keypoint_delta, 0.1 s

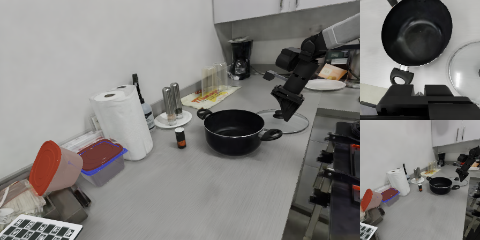R 350 329 570, -43 90 8, 56 19 81, 1. Camera 466, -6 44 89, 99 13 0

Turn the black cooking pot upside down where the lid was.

R489522503502501505498499497
